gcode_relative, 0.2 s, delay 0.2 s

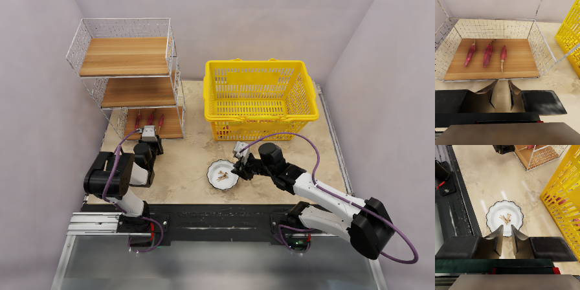R 191 -57 125, 33 81 -49, 92 -38 -1, 22. L 361 289 55, 97 0 -24, 1 -100 4, 22. Camera -162 17 957, 48 -1 -88, 0 -100 1

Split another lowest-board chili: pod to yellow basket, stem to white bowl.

T1 G91 G1 X0.0 Y0.0 Z0.0 A0.0 B0.0 C0.0 S21.5
T2 G91 G1 X-0.1 Y1.0 Z-2.0 A0.0 B0.2 C0.2 S22.0
